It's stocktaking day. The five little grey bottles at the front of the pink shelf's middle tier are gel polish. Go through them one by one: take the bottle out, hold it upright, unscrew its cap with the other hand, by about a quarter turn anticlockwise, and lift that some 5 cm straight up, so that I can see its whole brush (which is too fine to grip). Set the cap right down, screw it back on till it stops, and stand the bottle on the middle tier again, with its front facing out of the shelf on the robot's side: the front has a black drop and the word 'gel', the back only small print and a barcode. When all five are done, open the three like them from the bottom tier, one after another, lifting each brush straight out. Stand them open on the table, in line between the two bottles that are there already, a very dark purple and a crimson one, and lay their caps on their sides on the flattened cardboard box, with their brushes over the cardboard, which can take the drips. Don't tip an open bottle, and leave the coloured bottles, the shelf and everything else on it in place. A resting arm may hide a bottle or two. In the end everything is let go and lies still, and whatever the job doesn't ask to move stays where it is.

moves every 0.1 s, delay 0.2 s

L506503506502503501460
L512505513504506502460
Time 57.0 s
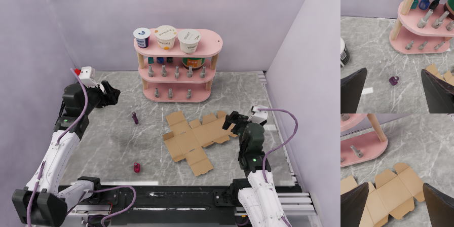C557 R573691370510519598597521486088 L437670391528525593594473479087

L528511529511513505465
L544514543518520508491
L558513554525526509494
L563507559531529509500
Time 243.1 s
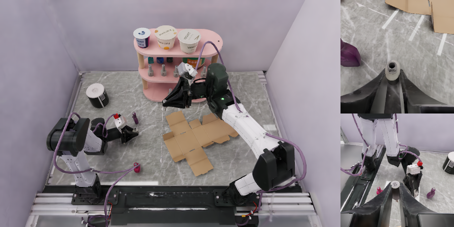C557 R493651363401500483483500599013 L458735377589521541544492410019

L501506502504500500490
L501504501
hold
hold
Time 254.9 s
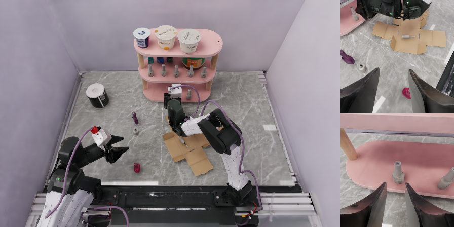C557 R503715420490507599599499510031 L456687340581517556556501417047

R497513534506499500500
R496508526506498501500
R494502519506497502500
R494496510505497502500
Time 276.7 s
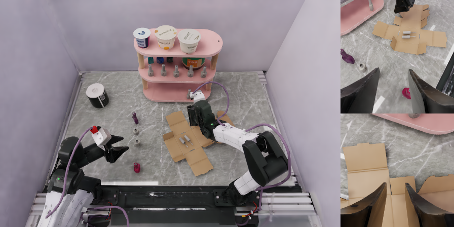C557 R529720394477552582595495530031 L456687341581517556557500418047

R503472561537514512500
R503464545529509510500
R500450527523505509500
R497447518520502508500
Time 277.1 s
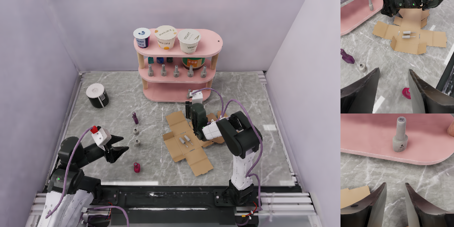C557 R529728411487530595599494515031 L456687341581517556557500418047

R498460511515501505500
R499470506511501503500
R499472506510501503500
R499473505510501503500
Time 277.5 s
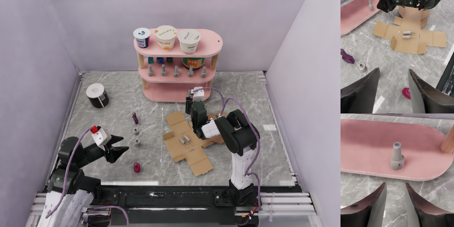C557 R529723417489518598599498511031 L456687341581517556557500418047

R499475505509500503500
R499478504508500503500
R499483503506500502500
R499487502504500501500
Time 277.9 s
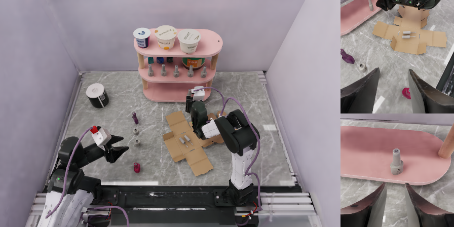C557 R529720418490513599599498511031 L456687341581517556557500418047

R499492501
R499496500
hold
R499503499
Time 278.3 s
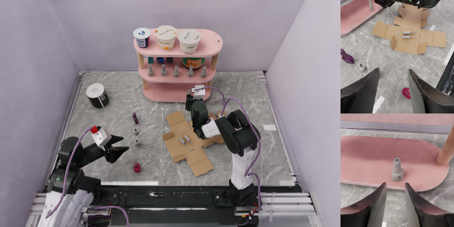C557 R529716419490508599599499510031 L456687341581517556557500418047

R500504499
R500504499
R500504499
R500504499
R500504499
R500504499
R500504499
R500503503
R500503507
R498505517501500500500
R496507526503500500500
R497517533503499500500
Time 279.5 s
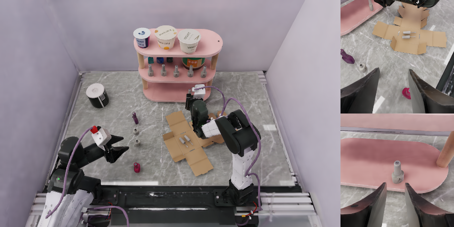C557 R529714420490507599599499510031 L456687341581517556557500418047

R497527534503499499500
R498526526502498499500
R496519520503498499500
R495510511503497500500
